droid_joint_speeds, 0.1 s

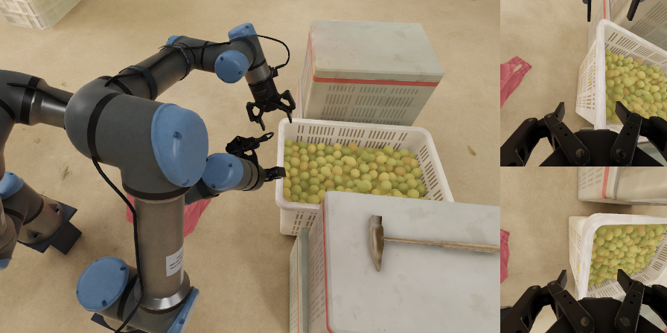R joints -86 -115 -83 -84 64 -12, 650 -282 345, -4 -48 -88, 52 -76 39, 87. L joints -153 -119 -93 -33 116 -84, 464 -352 326, 58 -2 -81, 52 -76 38, 88. Camera 42 -585 1073, 48 32 -82, 56 -83 0

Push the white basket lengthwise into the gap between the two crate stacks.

[0.01, 0.02, -0.02, 0.00, 0.00, 0.01, 0.00, 0.01, 0.04, -0.06, 0.02, 0.00, 0.01, 0.00]
